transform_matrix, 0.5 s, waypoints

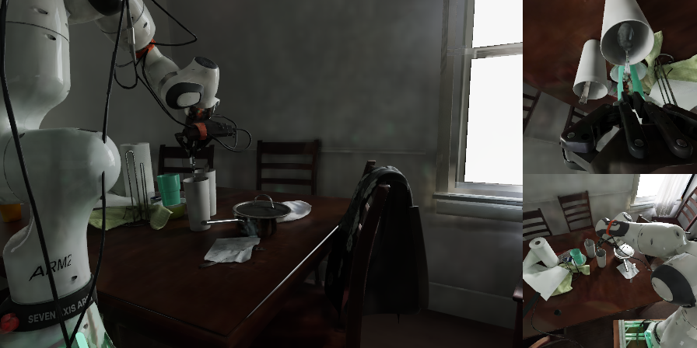R 564 408 268, 16 55 -82, -96 29 1, 15. Camera -128 -609 430, 70 69 -20, 70 -72 -5
matrix: -0.246 -0.956 0.159 0.564 -0.780 0.293 0.553 0.408 -0.575 0.012 -0.818 0.268; gripper: 0.015

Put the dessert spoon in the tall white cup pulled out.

matrix: -0.242 -0.954 0.174 0.560 -0.780 0.298 0.550 0.400 -0.577 -0.002 -0.817 0.197; gripper: 0.000
